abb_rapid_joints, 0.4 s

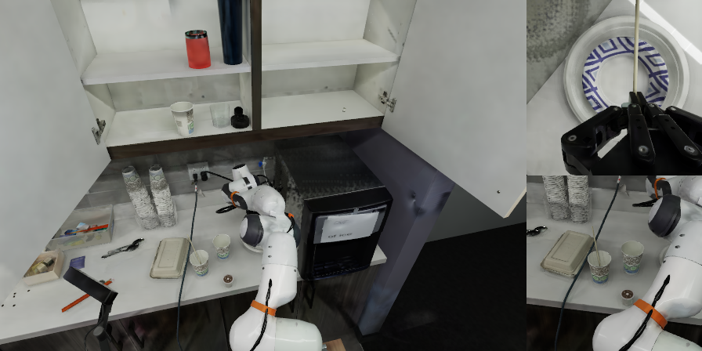R joints -17 62 27 -58 -36 99 -30, 709 -82 92, -24 -21 -95, -65 76 -1, 5. Camera -355 110 1235, 78 -16 -60, -21 -98 0
MoveAbsJ [-17.4,61.6,27.2,-58.2,-36.1,98.8,-30.3], vmax, fine, tool0;
g_MoveTo 4.8;

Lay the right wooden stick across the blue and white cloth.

MoveAbsJ [-16.7,65.9,26.4,-54.0,-37.1,100.3,-33.1], vmax, fine, tool0;
g_MoveTo 0.0;
